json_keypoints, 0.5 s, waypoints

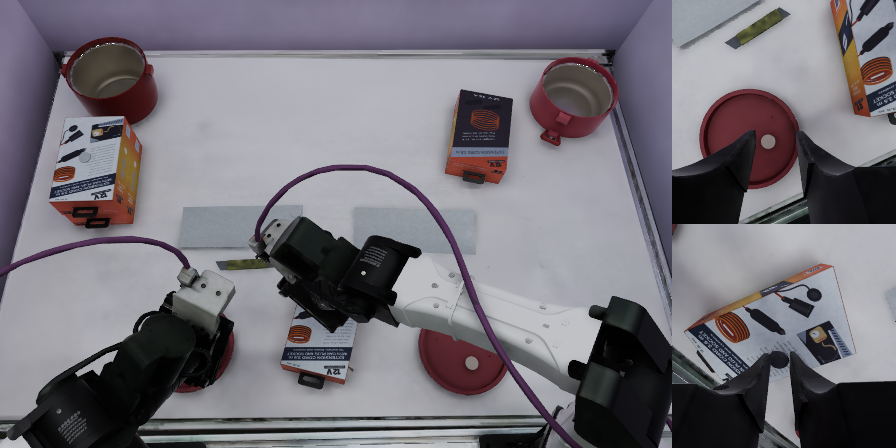R 211 26 94, 24 32 -92, 80 -61 0, 18. L 171 192 107, 68 -31 -67, -46 -89 -6, 40. Camera -2 28 854, 42 -3 -91, -3 -100 2
{"right": {"points": [182.0, -11.8, 203.8, 196.0, 37.9, 93.8, 226.1, 15.0, 93.8]}, "left": {"points": [89.9, 228.3, 187.1, 157.2, 165.0, 104.8, 184.6, 218.1, 108.3]}}

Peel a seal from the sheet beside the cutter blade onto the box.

{"right": {"points": [182.1, -11.9, 203.8, 198.7, 35.9, 93.8, 223.6, 16.9, 93.8]}, "left": {"points": [89.8, 224.5, 197.3, 156.3, 156.3, 118.3, 184.3, 209.7, 118.8]}}
